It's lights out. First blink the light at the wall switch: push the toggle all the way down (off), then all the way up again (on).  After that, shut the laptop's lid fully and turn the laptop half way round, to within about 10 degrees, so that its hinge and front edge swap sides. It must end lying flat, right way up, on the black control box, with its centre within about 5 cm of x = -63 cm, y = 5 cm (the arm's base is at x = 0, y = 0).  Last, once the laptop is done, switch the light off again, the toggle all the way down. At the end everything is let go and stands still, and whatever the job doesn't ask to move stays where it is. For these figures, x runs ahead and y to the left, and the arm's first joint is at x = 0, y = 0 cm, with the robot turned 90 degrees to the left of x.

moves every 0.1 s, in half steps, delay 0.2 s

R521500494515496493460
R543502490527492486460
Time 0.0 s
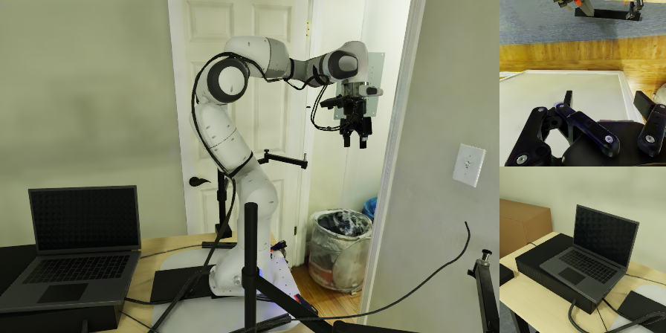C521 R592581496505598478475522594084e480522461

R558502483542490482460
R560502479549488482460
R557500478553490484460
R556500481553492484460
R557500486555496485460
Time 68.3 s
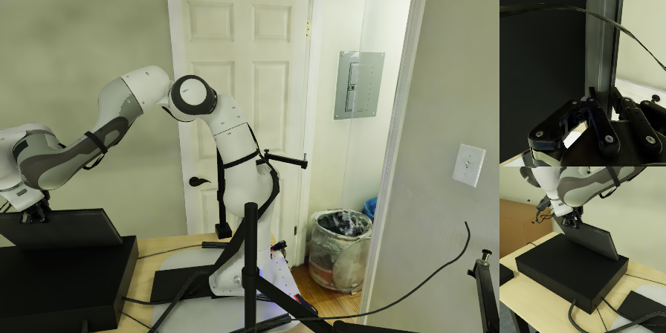C521 R345620450488582556493443582023e456534466

R513544449531482511490e472522484
R514550446534482511490e463530486
R516550449531482511490
R515552450530482509490
R515544460525484506490e462536497
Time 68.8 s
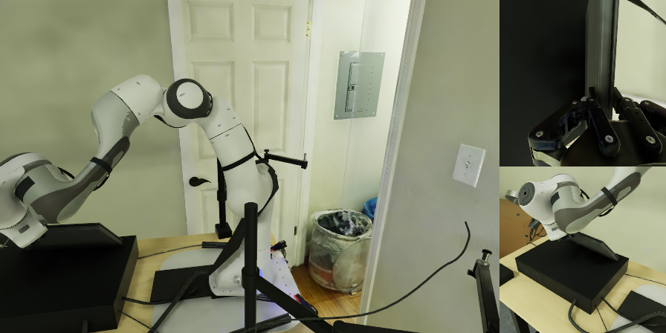C521 R346626441475568570494427568023e452537461

R514542463522486503490e461538502
R517540466520486502490
R515538468518486501490
R517536469517486502490e465536507
R515536470516486500490e465538510
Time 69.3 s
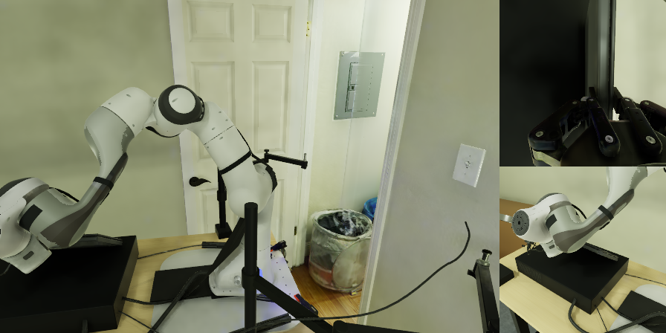C521 R346631436467556576496419558023e446542460

R516534472516486500490
R516534472514488499490
R516532472514488499490
R516528475512488499490e471536512
R516526478510490497490e475532514
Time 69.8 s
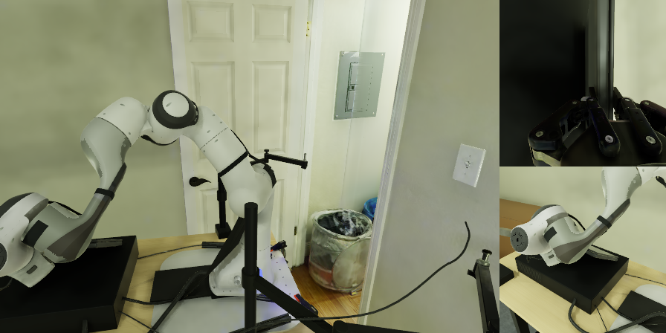C521 R346634433463549579497415552023e442547460

R518522481506490495490
R516518482505492493490
R516516485503492495490
R516516485503492495490
R516516485503492495490
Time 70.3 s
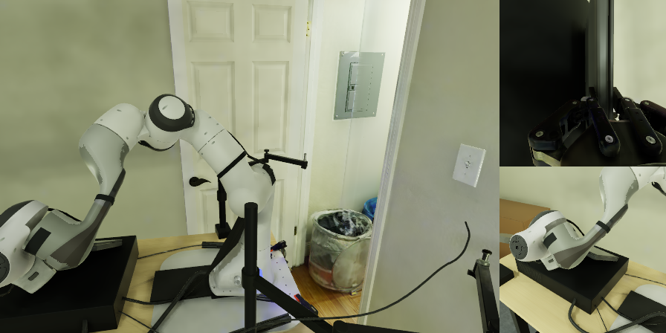C521 R346635432462546580498413549023e439550461

R517514486502492493490
R516512488502494493490
R514510492501496494490
R510506497
R504504502
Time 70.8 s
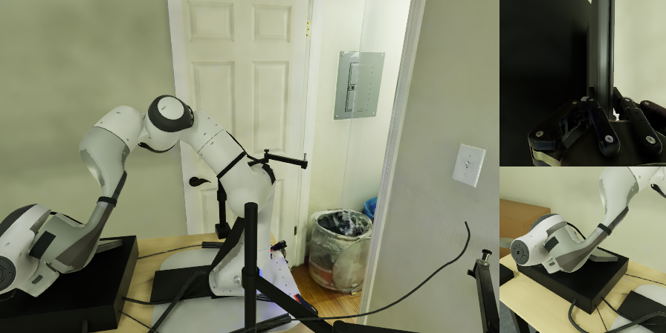C521 R347637431459546579495412548023e438551462

R501502504
R499500506
R499500506
R499508498504502499490
R498516491507502502490
R499520488507502502531
R497526487507502502531e469544496
R496534488504502502531e466552502
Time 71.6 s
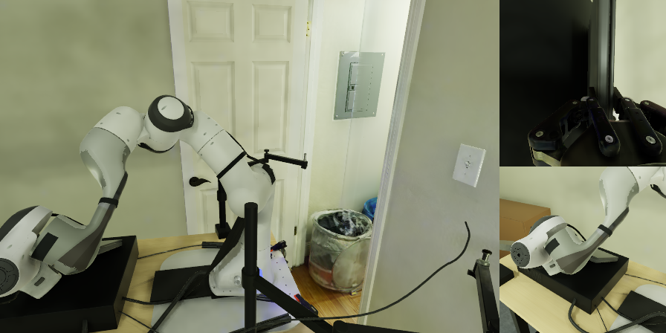C521 R348638430459545579494412547023e438552462

R495542491504502502523
R494548489500504503515
R494546489501504504506
R496542488501504504500e467560500
R495538491502504506500e467562500
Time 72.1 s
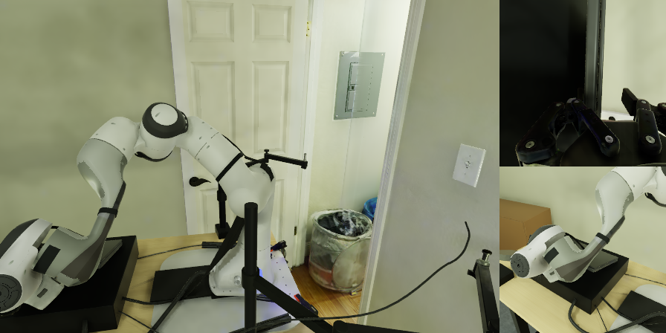C521 R349645428458545579491411545055e434558462

R494536492502506506500
R495534494499506506500
R495528491499506506500
R494520489501504507500e479548499
R495512484502504506500e479550496
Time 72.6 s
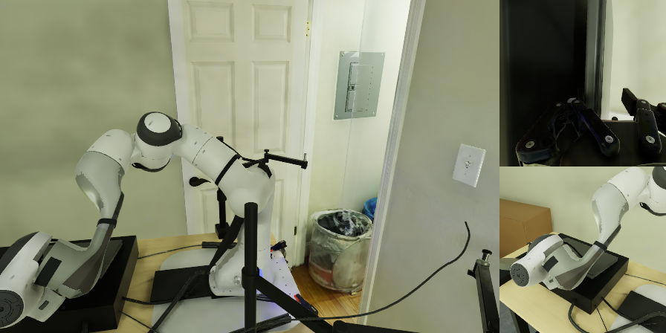C521 R349652426459545579491411545055e430565462

R496512478501504507500
R496514472499504506500
R497512467499502506500
R496506460499502506500e485544481
R497502451501500507500e484546477
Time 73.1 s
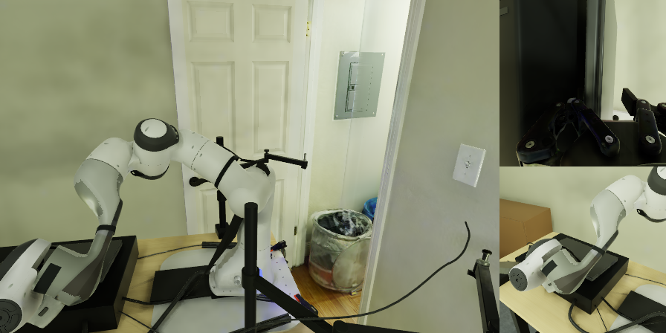C521 R350654425460544580492411545055e428570463

R497498444499500506500
R497498441
R497488441
R495478438502500506500e490534457
R496452442501500504460e494518464
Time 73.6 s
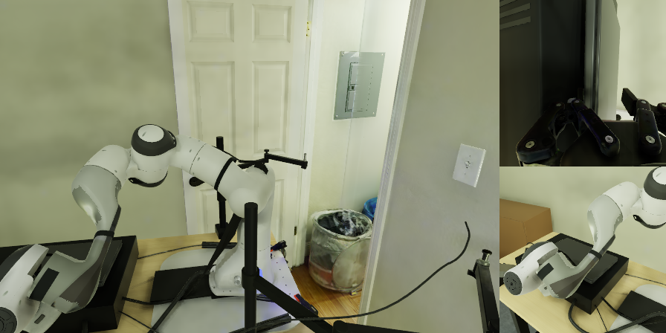C521 R350655420460544580493411545055e426575461

R498444448498500501460
R498430466499502498460
R496412478499502498460
R493440488499500498467
R494474492499500498476
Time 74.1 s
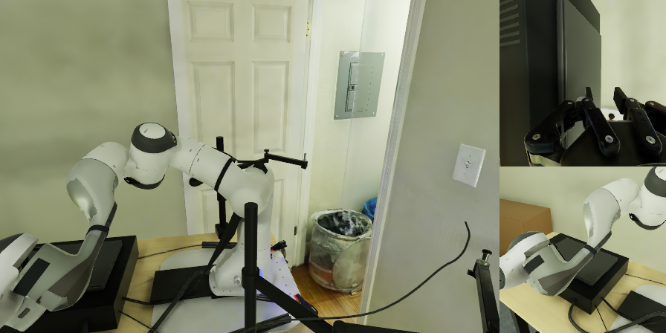C521 R351638412459542581495410544029e427573457

R498510497498500497485
R502534499498502497494
R502540499
R503540498
R501536494
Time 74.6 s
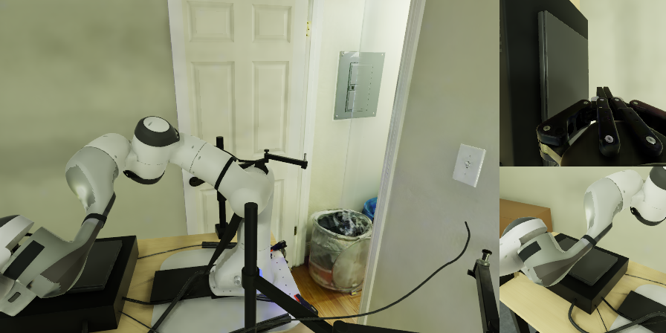C521 R350628411458541581496410544000e428569457

R498530491
R497520490
R498510491
R498500494
R498496497
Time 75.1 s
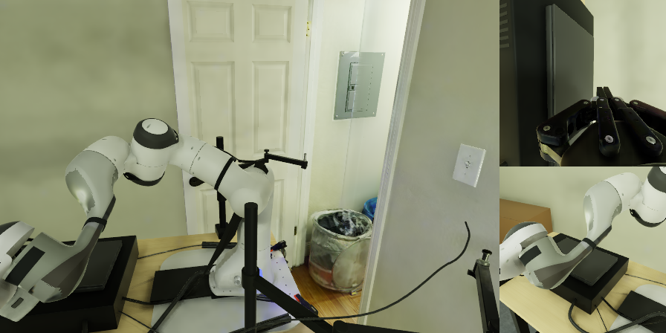C521 R350633411459542581494410544000e428570457

R497496500
hold
hold
hold
hold
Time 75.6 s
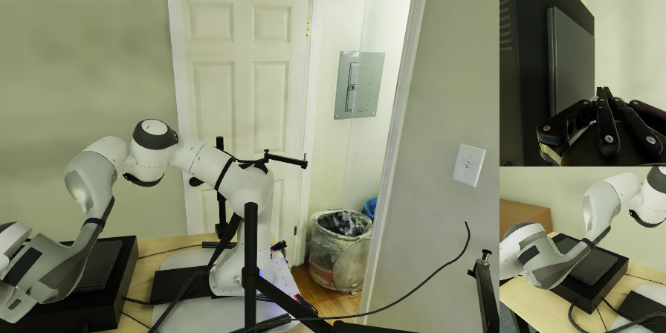C521 R350633411459543580495411545000e428571456

hold
R501500504e501496502
R503502513502502496500e504492505
R505504526502504493500e506484508
R509506547504506489500e510474513
R511504565505510486500e515462519
R514500586505514483500e521450524
R520496604505518481500e528440529
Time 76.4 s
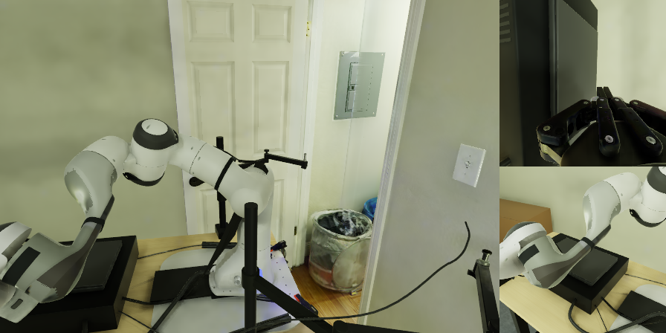C521 R352635414464545582492411545000e428570457

R530494619504522479500e533432533
R540492632501526476500e540424535
R550490641500530474500e547418534
R562486647497534474500e554414534
R574482653495540474500e562410533
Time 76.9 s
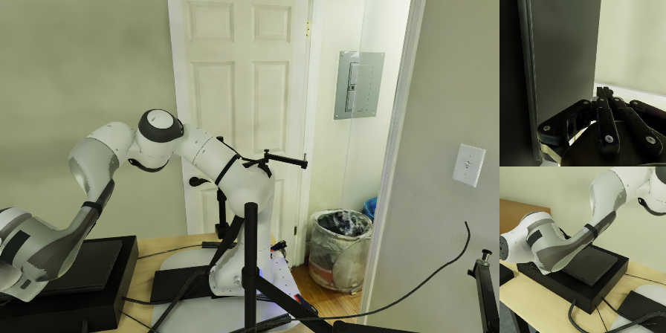C521 R357638432484549586489413548000e432562461

R586476651490544475500e569408533
R595472647486550478500e576408529
R600466638479554483500e583408529
R603462628475558487500e590408524
R603458615469560493500e596410519
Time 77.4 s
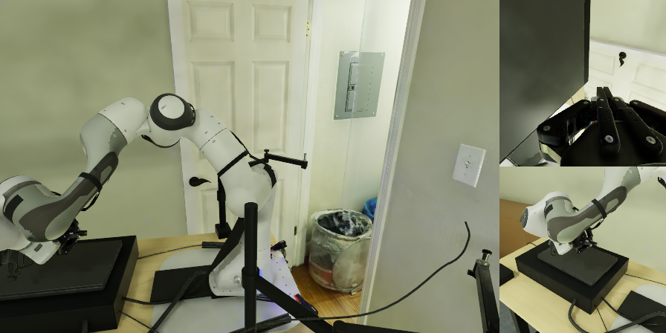C521 R369636457520557580495419559000e441548467

R599456600467564500500e601414512
R592452585463564508500e606420506
R582448573463566514500e608424499
R571442561460564521500e611430492
R558438554460564526500e610438488
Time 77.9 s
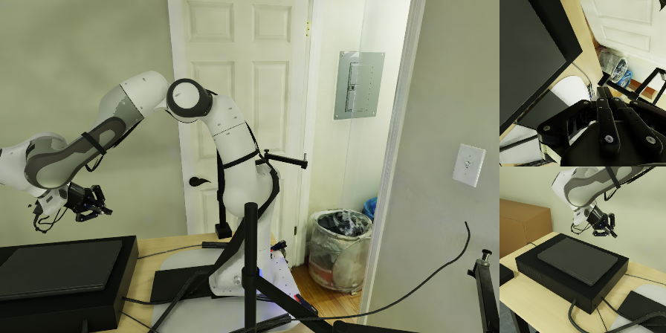C521 R383627475548573548527436571000e456534471

R545432548459562532500e610444482
R533428545462560535500e607452477
R525424544464556538500e603458473
R518422542468552540500e598466469
R515422542471548541500e592472468
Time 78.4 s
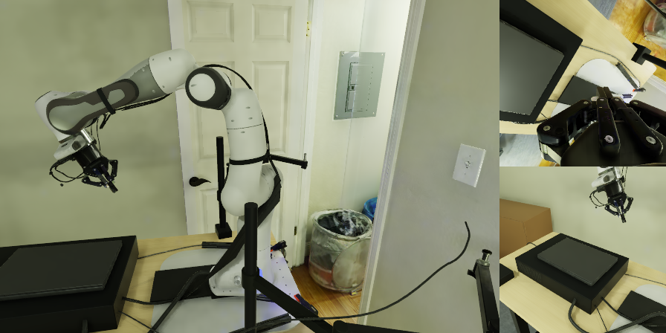C521 R385610484539592504571468563000e474524469

R515424542472544539500e585476466
R515430542476538537500e575482466
R516440540479534534500e567486468
R518452536482528529500e555490470
R521468530486522521500e544494475
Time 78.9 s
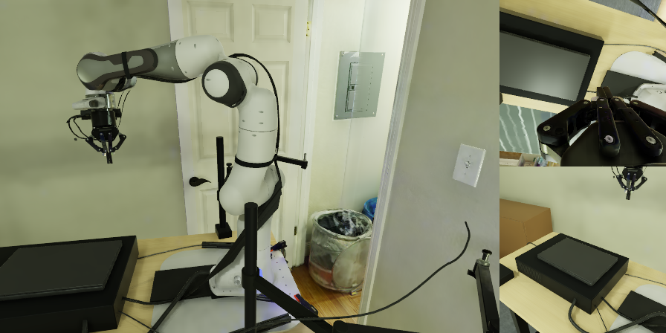C521 R380587492503597478592506538000e490519464

R523488523490516513500e531496481
R524510514491508505500e517498486
R523532507493502498500e507500492
R522546503495498494500
R522552503497496490500
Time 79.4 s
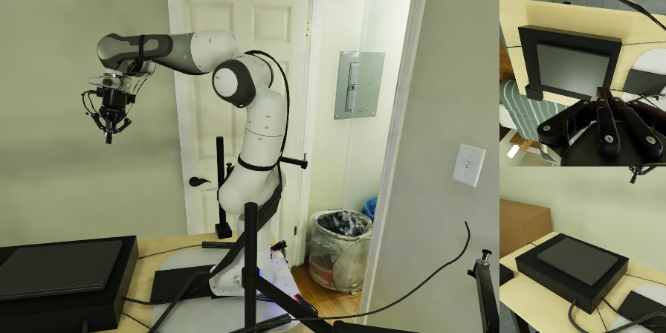C521 R380573497481594472594525523000e498518460

R521552501497496490500
R523550500497496490500
R521550501497496490500
R520544502498496491500
R514530502499498493500
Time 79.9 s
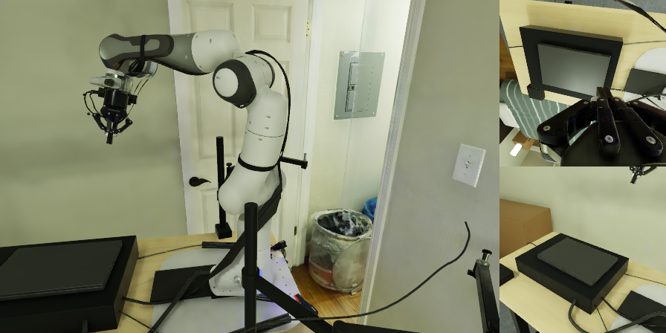C521 R380575497481594471594526523000e498518459

R506514501
hold
R498496501
R498496504
R498496504
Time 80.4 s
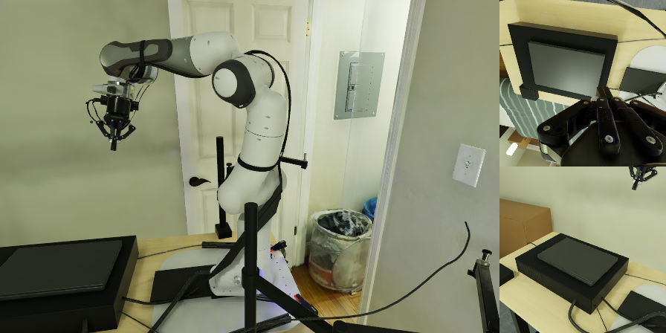C521 R383580497485594470594523524000e498518459

R498496504
R498496504
R498496504
R500498503
hold
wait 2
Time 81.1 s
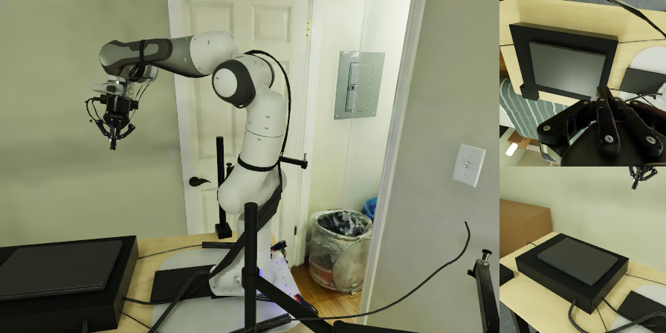C521 R382579497484594471594523524000e498518459

hold
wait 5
R504498505497504500500e500500500
R507498522493514501500e501500502
R515494552485530504500e504500502
R525490587476550508500e507500502
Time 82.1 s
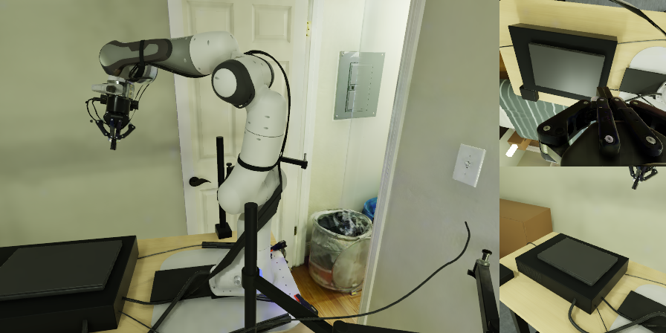C521 R382579498485594471595522523000e498518460

R537482618464568516500e511500501
R552476647456586522500e516498498
R570468674451602528500e518498491
R592460695447614534500e522498483
R618450712446626538500e523498474
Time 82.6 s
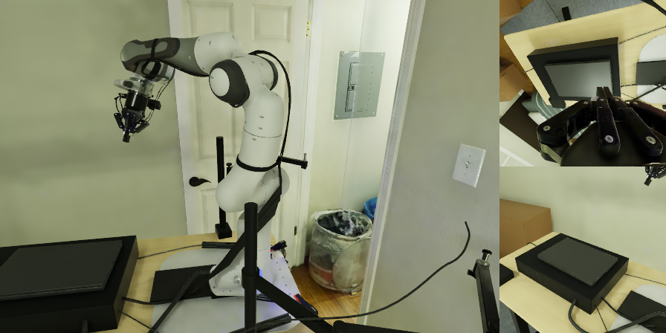C521 R388577518469588465595527484000e498518461

R649438723445632543500e521498466
R684428729445638550500e518500458
R639446655462600540500e512500457
R664444651465600543500e507500454
R694436650463608550500e501500453
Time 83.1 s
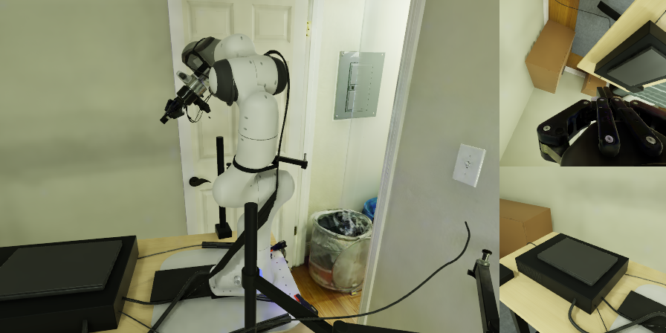C521 R414566561427565478547525416000e501518462

R751422664460622559500e496502450
R705444616473592547500e495502455
R734442601475592550500e491502456
R748440583478592556500e485502458
R782432574479600564500e480502458
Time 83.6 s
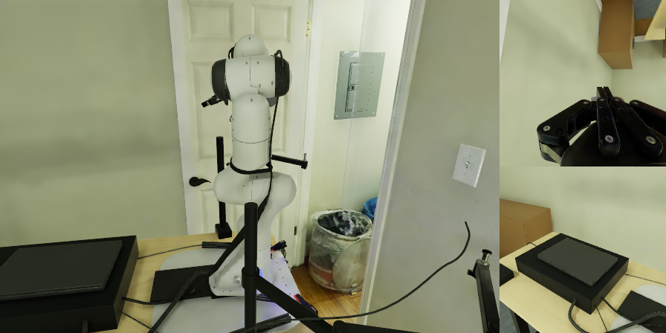C521 R452554590410540519483507402000e502518459

R720454544487574548500e480502462
R720458521490570546500e477504464
R704460508492566545500e474504467
R704460498495566545500e474504470
R685468487498558540500e474504470
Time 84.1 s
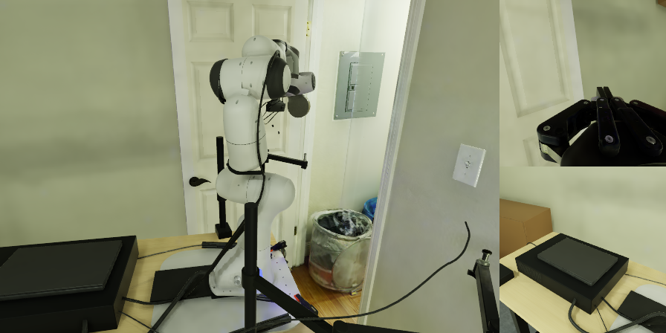C521 R495544603420518557440484421000e501518456

R635480481501544530500e478504472
R578492482499528518500e482504476
R536502487499518511500
R515504490501514507500
R514504492502512506500
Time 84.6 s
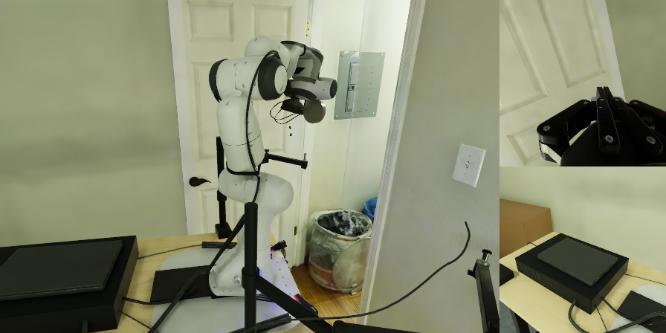C521 R522538603434505575427470438000e499518455

R514506492501512504500
R514506492501512504500
R511506491501510502500
R507502492501506502500
R502500493
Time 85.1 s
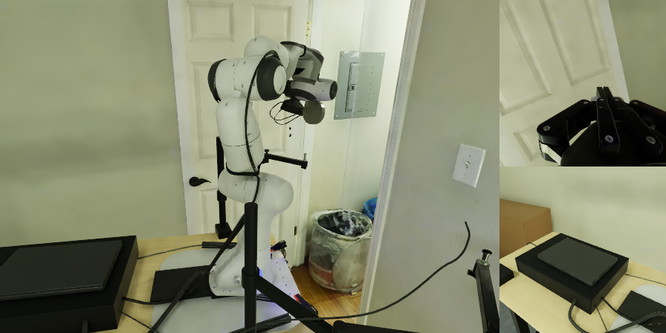C521 R523538602436504577426468441000e498518454

R502500499
hold
R502500503
R502500503
R502500503
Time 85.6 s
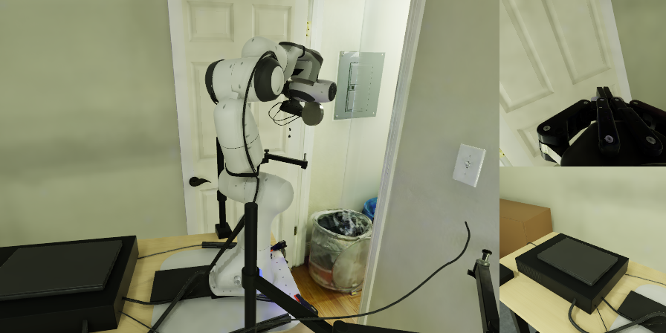C521 R523538601438503579425468442000e497519452

R502500503
R502500503
R502500503
R501500504
R501500504
R501500504
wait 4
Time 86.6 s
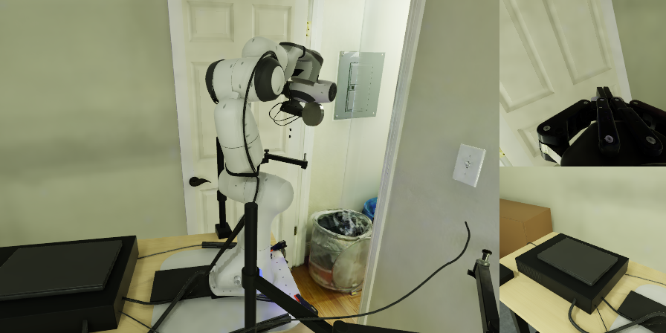C521 R524539601438504579425468442000e497518452

hold
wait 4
R517500499500506503500e499500498
R568496500500518513500e504500502
R650492497503540526500e509498505
R746496480502562542500e515498509
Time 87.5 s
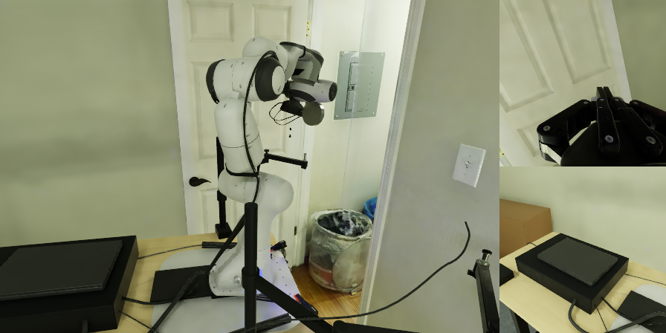C521 R525538602439503579425468442000e498518453

R704502478500552536500e512498506
R756514447501564547500e515498506
R812526405504580560500e519498505
R747524416504566550500e513500500
R794544359508578559500e517500499
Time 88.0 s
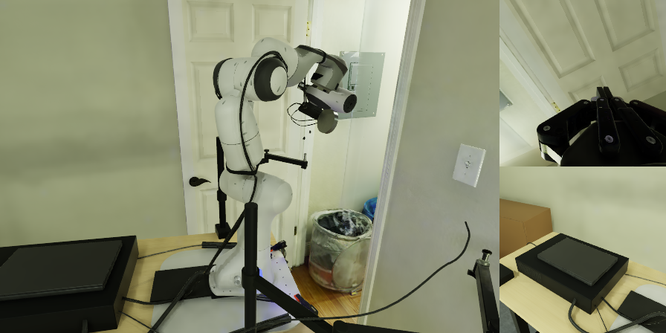C521 R564536598469489594418452468000e501518455

R693538397506554543500e509500498
R749560331513572559500e514500499
R672550373509552544500e508500497
R726578292516572559500e515500496
R654562344512552544500e508500494
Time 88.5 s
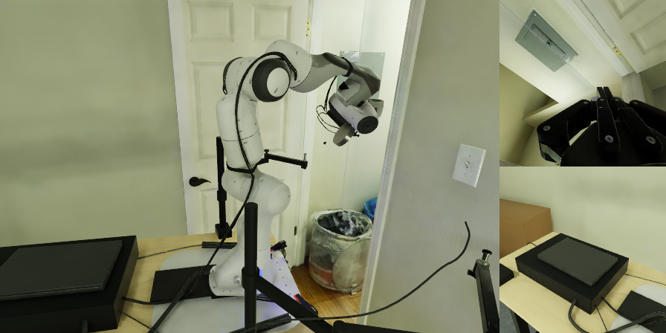C521 R614542575518480596429429498000e504518456

R690590265520572558500e512500493
R625572329515550545500e507500492
R643600258523566556500e511500491
R591578327519546541500e507500492
R598602265527562550500e509500493
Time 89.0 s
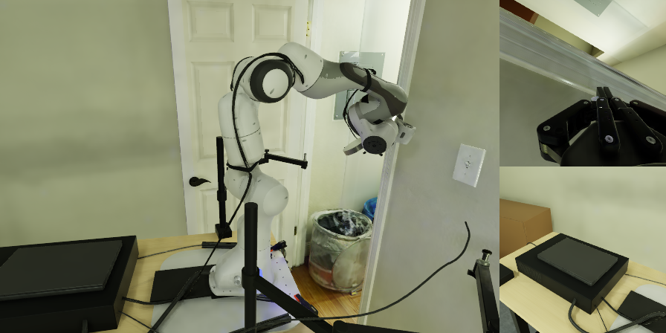C521 R649553538559482578455412513000e508518456

R585620233532568554500e511502491
R557598290526554543500e507500492
R536598294526552540500e507502489
R517590327526544536500e504500492
R505576364523536530500e502500493
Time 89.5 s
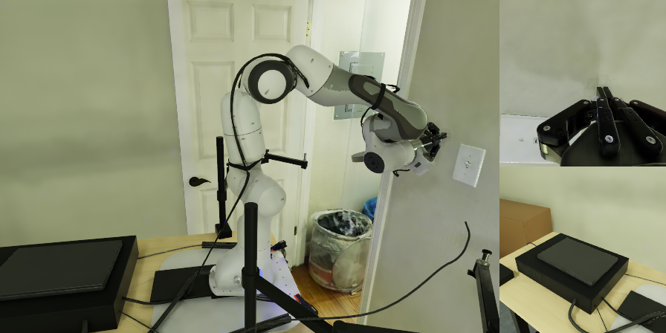C521 R668569494588490547484402510000e511518455

R496554417516522520500e498500494
R490536465510510515500
R488526491507504512500
R487522500506502511500
R488520501505502509500
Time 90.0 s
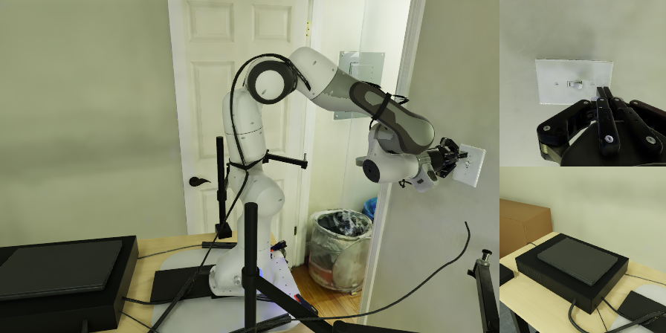C521 R671577474595496530496400502000e512518455

R488520501505502509500
R488516504503500508500
R490510503
R491502502
R494498499
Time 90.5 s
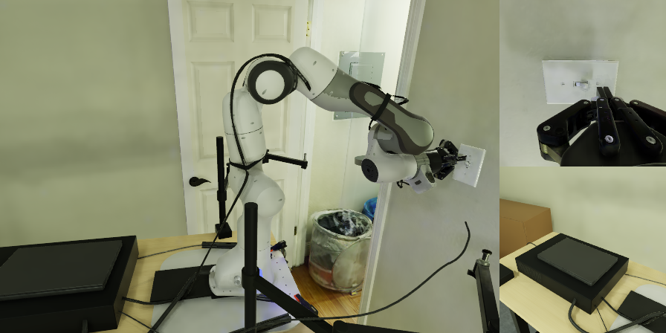C521 R670580474596499529499400500000e512518455

R494494499
R494494499
R494496499
R497498500
hold
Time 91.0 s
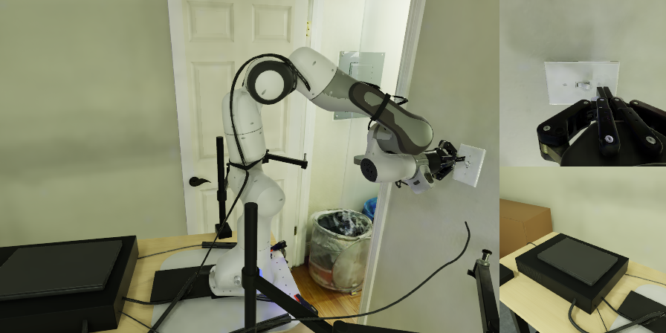C521 R670580474596500529500400500000e512518455

hold
hold
hold
R517498505497500500514
R529494511497500500506
R537492512
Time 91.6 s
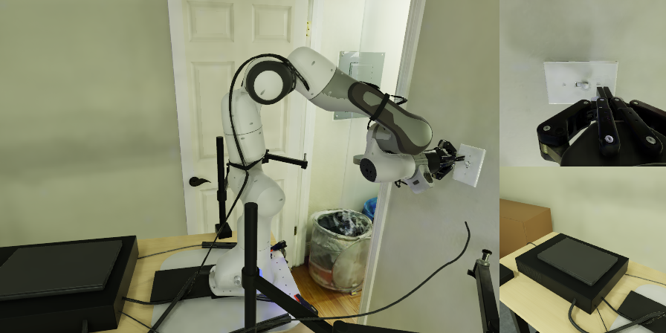C521 R669580474596500529500400499001e511518454

R544496511496500501495
R547504509
R542508508
R538512506
R535512506
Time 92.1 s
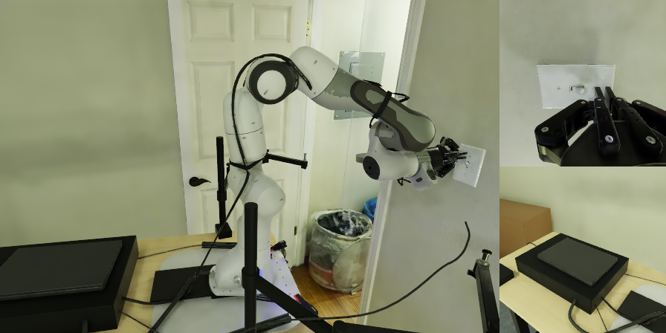C521 R672578475595499530499400500006e513518455

R531514504
R528514503
R524516501
R524516501
R521514501
